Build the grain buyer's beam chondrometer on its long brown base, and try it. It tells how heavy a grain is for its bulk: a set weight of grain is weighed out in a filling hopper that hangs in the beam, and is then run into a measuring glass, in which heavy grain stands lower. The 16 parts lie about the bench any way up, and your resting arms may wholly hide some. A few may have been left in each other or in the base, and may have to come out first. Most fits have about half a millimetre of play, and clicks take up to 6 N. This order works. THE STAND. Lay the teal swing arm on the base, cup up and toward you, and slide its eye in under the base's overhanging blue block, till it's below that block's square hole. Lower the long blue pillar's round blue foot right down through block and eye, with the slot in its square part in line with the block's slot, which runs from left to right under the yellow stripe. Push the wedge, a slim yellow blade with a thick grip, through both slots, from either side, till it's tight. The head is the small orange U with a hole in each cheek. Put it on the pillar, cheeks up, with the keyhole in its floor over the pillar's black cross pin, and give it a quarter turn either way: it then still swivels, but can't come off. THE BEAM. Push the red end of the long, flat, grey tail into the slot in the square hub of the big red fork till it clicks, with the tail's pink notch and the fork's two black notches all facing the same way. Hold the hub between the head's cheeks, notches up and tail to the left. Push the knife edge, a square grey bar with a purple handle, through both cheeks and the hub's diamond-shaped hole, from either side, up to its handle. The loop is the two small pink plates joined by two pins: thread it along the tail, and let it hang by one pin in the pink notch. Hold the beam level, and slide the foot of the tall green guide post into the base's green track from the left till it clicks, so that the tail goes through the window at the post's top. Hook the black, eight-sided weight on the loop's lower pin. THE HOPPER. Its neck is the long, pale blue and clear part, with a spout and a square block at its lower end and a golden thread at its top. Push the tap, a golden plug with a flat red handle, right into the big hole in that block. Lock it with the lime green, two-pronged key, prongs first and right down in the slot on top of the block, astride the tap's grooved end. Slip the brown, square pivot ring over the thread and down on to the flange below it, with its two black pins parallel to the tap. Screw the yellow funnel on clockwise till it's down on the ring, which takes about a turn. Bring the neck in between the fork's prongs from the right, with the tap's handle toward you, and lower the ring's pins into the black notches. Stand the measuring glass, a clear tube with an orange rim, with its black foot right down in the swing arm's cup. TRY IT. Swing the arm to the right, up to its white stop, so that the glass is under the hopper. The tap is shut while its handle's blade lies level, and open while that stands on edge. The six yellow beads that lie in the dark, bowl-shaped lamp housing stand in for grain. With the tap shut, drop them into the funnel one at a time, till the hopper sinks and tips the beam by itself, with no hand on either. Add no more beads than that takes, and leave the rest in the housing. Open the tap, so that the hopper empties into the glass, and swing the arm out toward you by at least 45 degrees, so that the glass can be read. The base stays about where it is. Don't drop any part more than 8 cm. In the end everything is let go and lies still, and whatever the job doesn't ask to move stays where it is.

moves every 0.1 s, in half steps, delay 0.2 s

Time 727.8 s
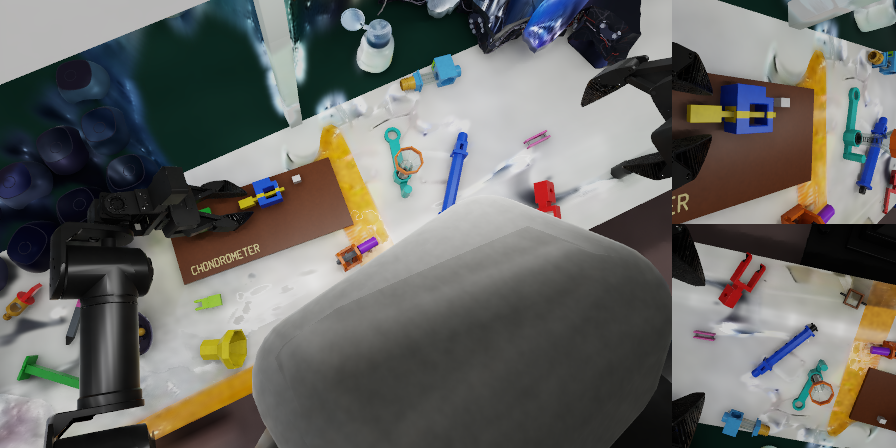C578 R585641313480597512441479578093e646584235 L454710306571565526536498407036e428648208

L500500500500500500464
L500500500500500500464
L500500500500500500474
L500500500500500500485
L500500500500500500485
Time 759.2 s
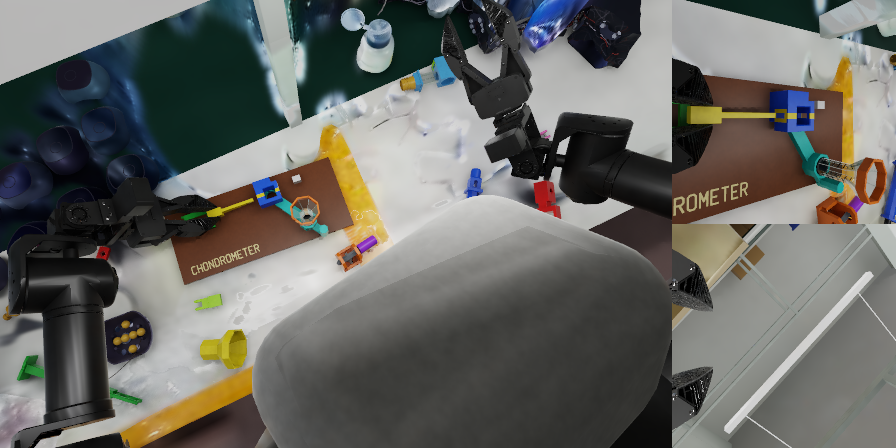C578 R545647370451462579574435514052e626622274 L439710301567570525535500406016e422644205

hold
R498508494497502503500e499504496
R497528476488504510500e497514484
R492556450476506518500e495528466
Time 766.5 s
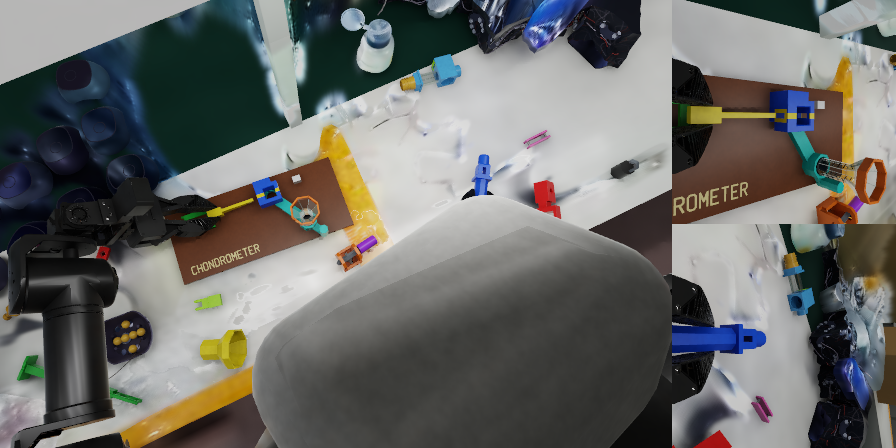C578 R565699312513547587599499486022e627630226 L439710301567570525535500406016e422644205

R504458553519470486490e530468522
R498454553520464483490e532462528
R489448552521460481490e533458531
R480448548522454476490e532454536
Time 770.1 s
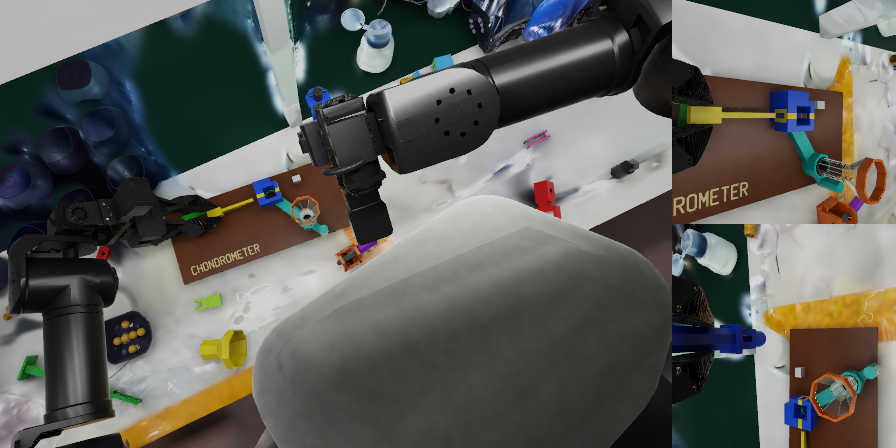C578 R490664325484589543406500465022e584597315 L439710301567570525535500406016e422644205

R489484499e489506499
R494492502e497502499
R499498504
hold
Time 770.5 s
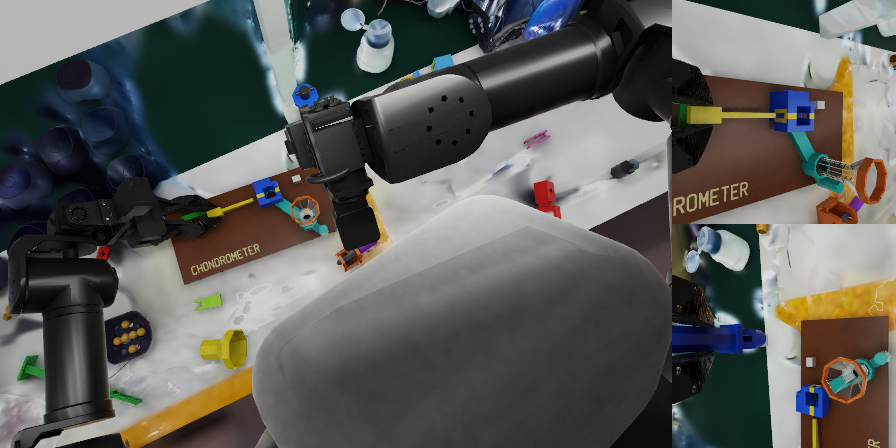C578 R486660324483587546406500465022e580599315 L439710301567570525535500406016e422644205

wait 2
R480518490
R459536477
R455548470
R455548472e445508499
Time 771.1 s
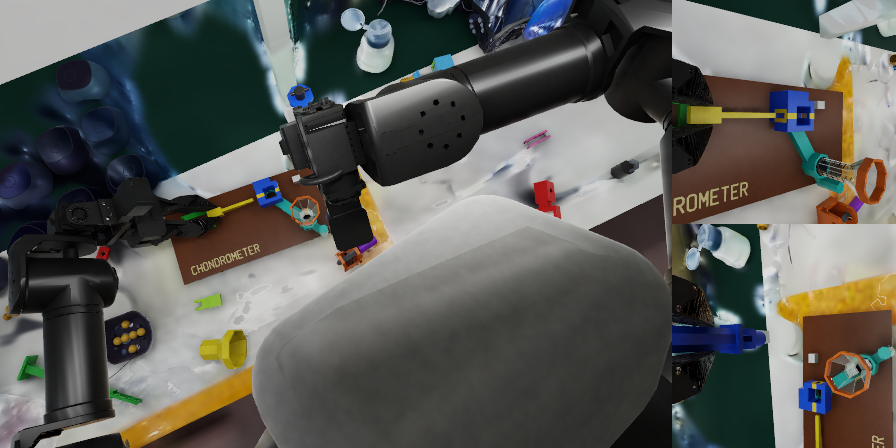C578 R483661323483587547406500466022e577600315 L439710301567570525535500406016e422644205

R454548473e442504497
R456544474
R459542477
R464540478
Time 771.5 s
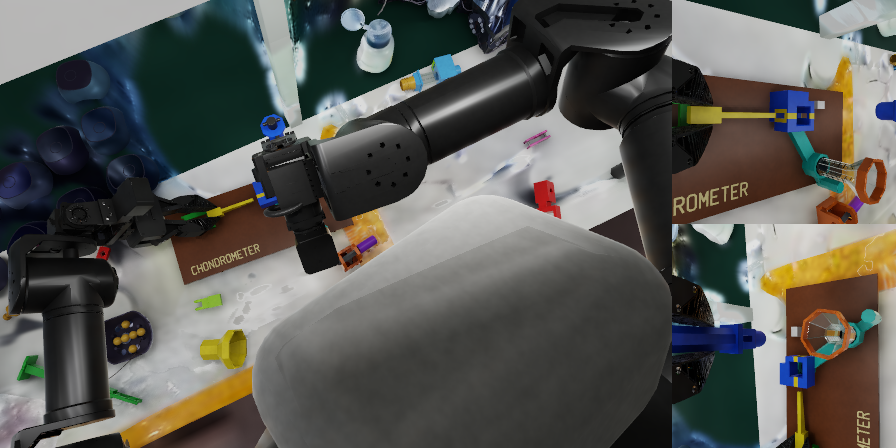C578 R473671317483587546406500466022e566604314 L439710301567570525535500406016e422644205

R469534483
R477526486e468500493
R484520490e478494497
R492516496
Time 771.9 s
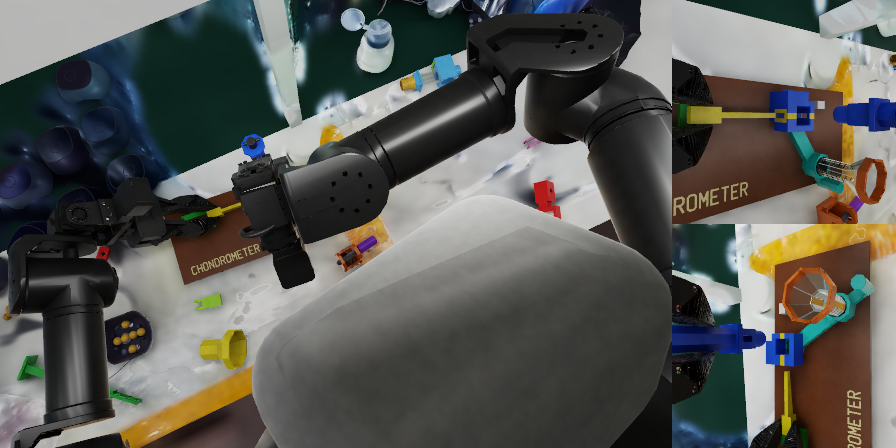C578 R466678313483587546406500466022e557607312 L439710301567570525535500406016e422644205

R498518501
R498518501
R500516500
R500512500
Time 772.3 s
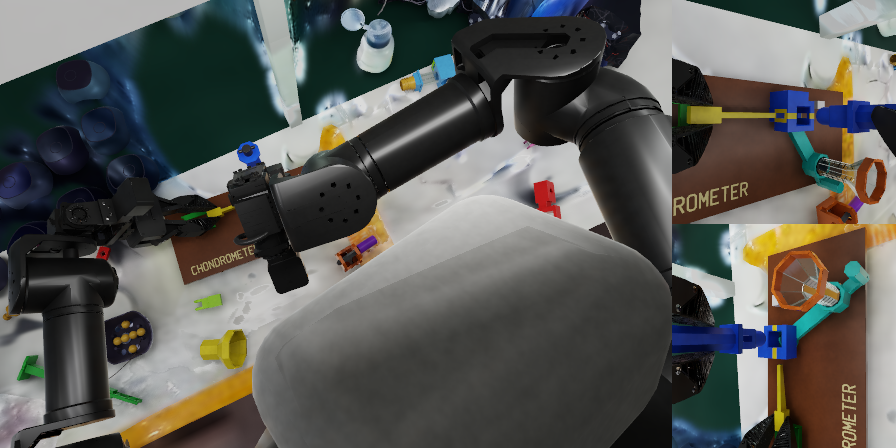C578 R464681312483587546406500465022e555607311 L439710301567570525535500406016e422644205

R500512500
R498514501
R500514500
R500508500
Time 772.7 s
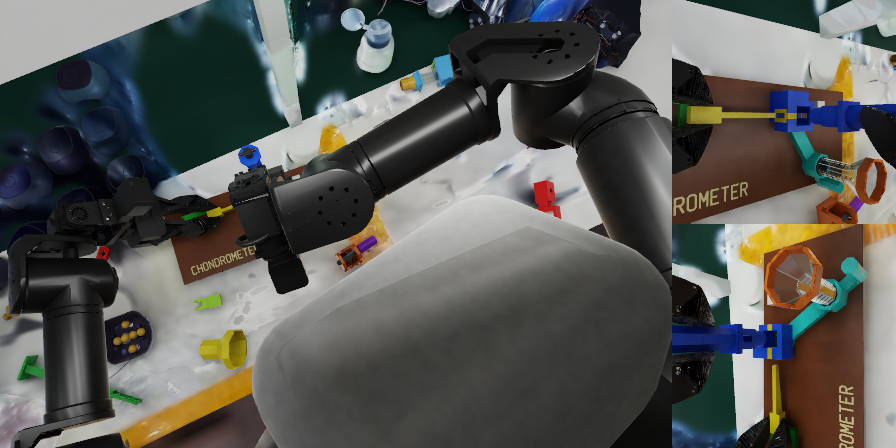C578 R464684312483587546406500465022e554609311 L439710301567570525535500406016e422644205

hold
hold
hold
hold
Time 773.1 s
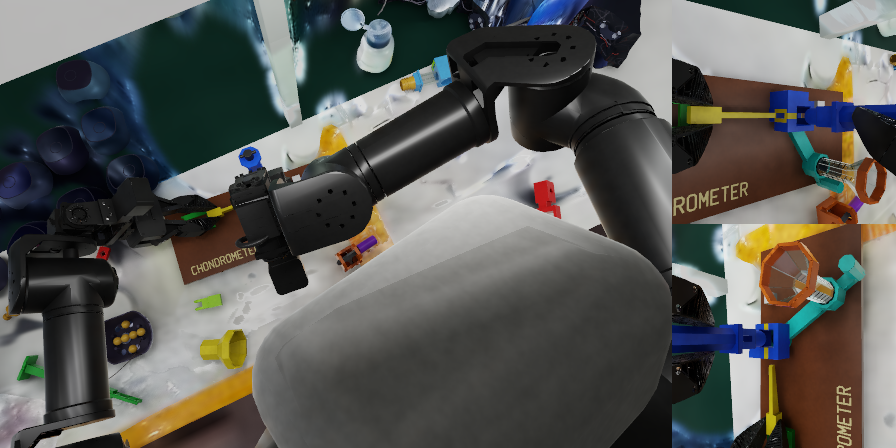C578 R464685312483587546406501465022e555608311 L439710301567570525535500406016e422644205

R514492506501484502490
R528482510501466502490
R540474519502464499490
R537472518502464499490
R536474516500464500490
R537474518500464500490
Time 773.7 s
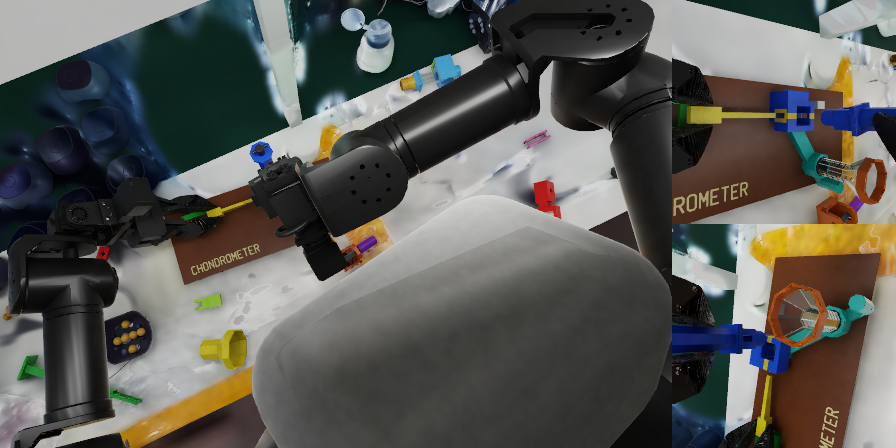C578 R469682313472587541417500445022e565602314 L439710301567570525535500406016e422644205

R536472520502464499490
R536472520502464499490
R535474518503464501490
R533474519503464501490
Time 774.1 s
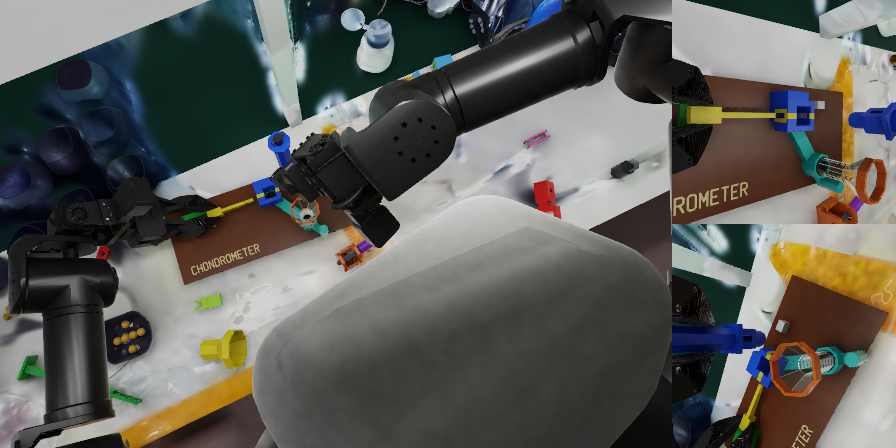C578 R475678315463587532433499426022e576593317 L439710301567570525535500406016e422644205

R521482512502464499490
R506486511502464499490
R490496503502464499490
R479504500503466501490
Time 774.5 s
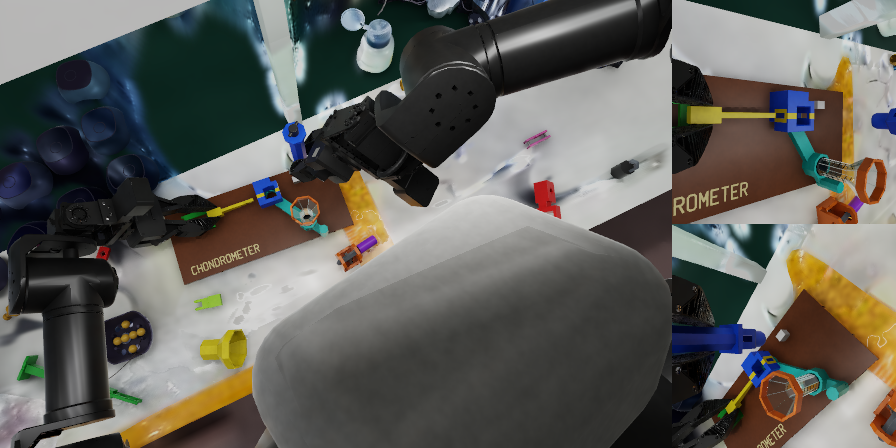C578 R481674317454587519460499408022e585584317 L439710301567570525535500406016e422644205

R468510491501464502490
R467512489500464500490
R465510490502464499490
R467510489502464499490
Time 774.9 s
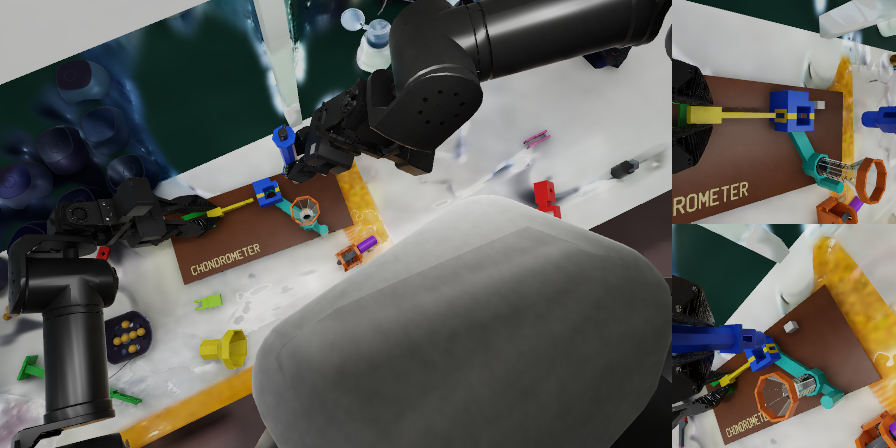C578 R476676315450586506487499401022e581582317 L439710301567570525535500406016e422644205

R468512491502462499490
R468512491502462499490
R468512491500466500490
R470512493500470500490
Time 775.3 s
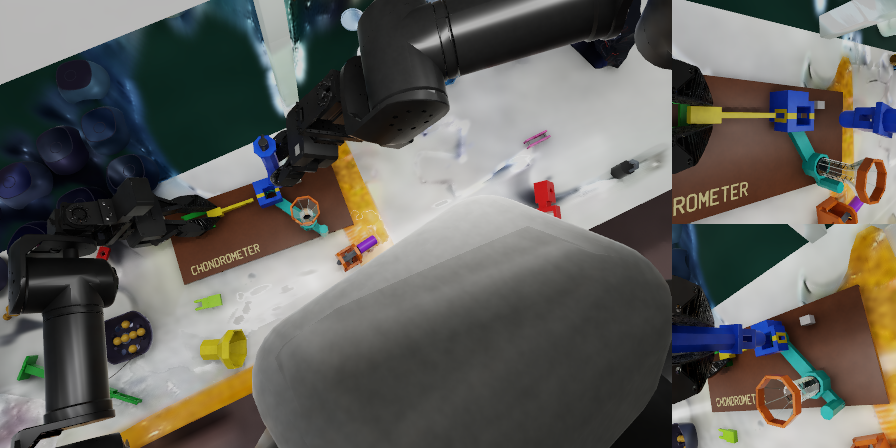C578 R469678312450586492515500401022e573580318 L439710301567570525535500406016e422644205

R480510498502480499490
R492512501502492499490
R499514503
R500516500
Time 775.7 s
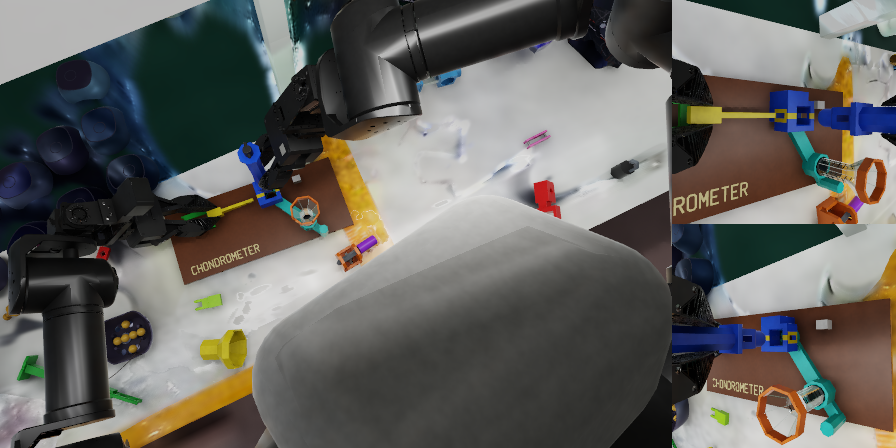C578 R464680310453586483533500406022e566580318 L439710301567570525535500406016e422644205

R499514498
R499512498
R498512501500498500490
R498512501
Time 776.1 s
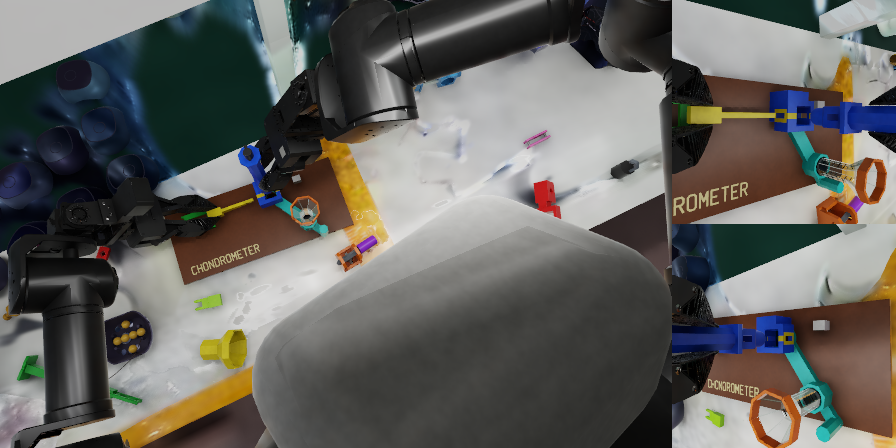C578 R464683310453587483534500406022e565582318 L439710301567570525535500406016e422644205

R500512500
R500506500
hold
hold
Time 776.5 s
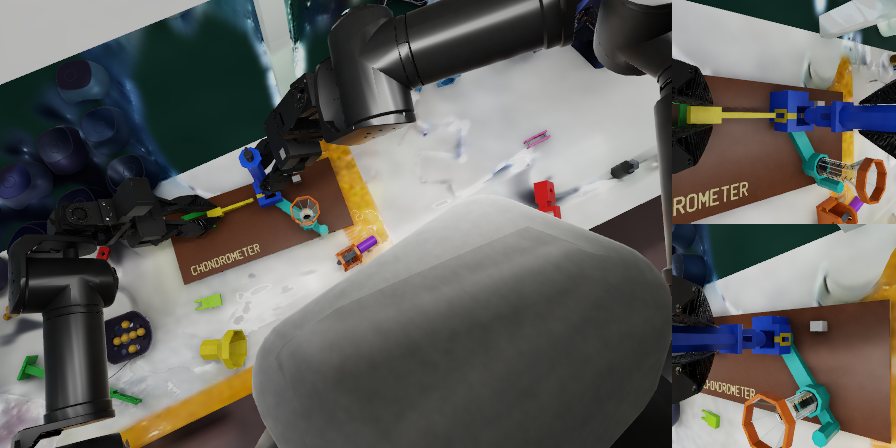C578 R463685310453587483535500406022e564583317 L439710301567570525535500406016e422644205

hold
R500504500
R502508499
R504512499
R503512501
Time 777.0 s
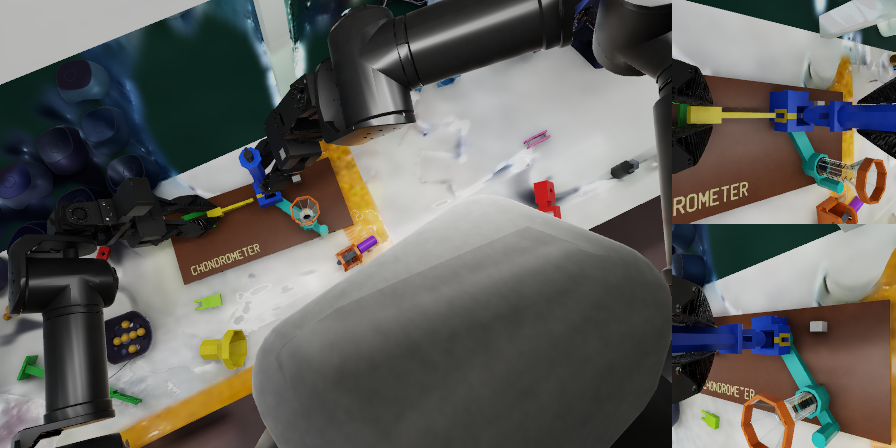C578 R463686310453587483535500406022e564583317 L439710301567570525535500406016e422644205

R501512502
R500512500
R500508500
R501504502
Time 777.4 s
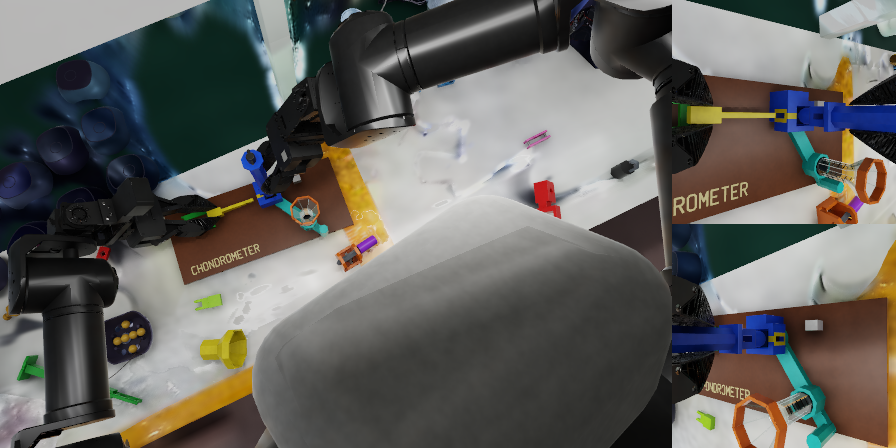C578 R464688310453587483535500406022e564584317 L439710301567570525535500406016e422644205

hold
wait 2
R500508500
R500514500
R502518499
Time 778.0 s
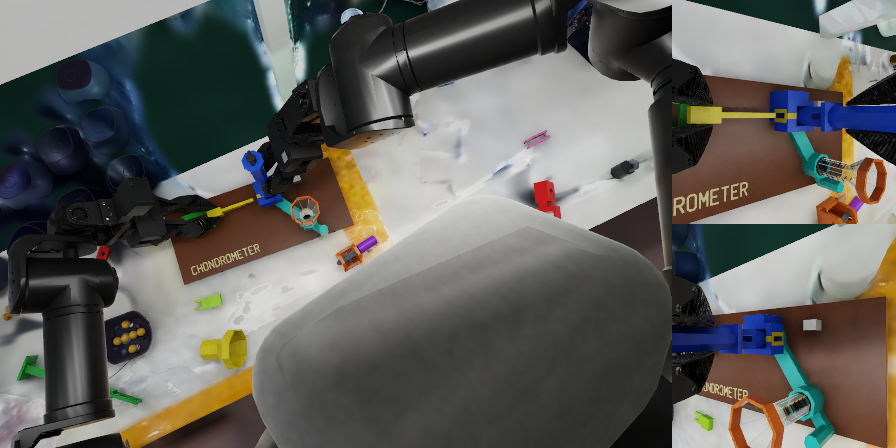C578 R464689310453587483535500406022e564585317 L439710301567570525535500406016e422644205

R502518499
R500516500
R500514500
R500510500
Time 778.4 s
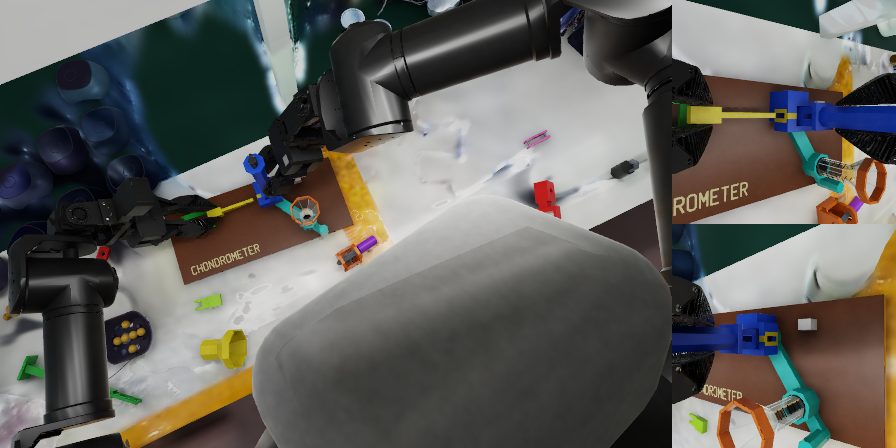C578 R464692310453587483535500406022e563587317 L439710301567570525535500406016e422644205

R500510500
R500510500
R500512500
R500506500
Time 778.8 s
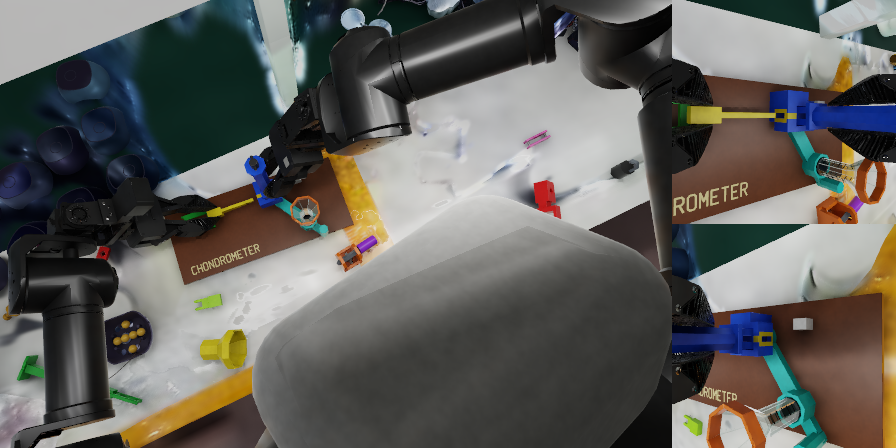C578 R464694310453587483535500406022e563588317 L439710301567570525535500406016e422644205

hold
hold
hold
R500506500
